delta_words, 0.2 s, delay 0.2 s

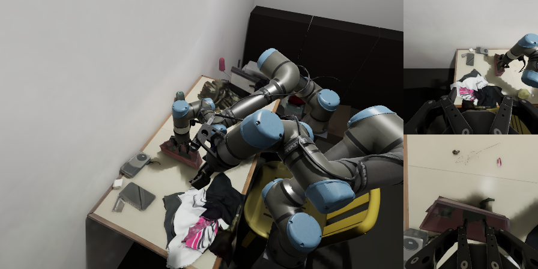R -96 989 729, 1 100 1, 96 -1 -28, 39. L -11 609 371, -46 86 21, 42 0 91, 87. Camera 1050, 0 76 65, 100 0 0

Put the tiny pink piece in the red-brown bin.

R left 1 up 21 away 1 tipleft 1 close 13
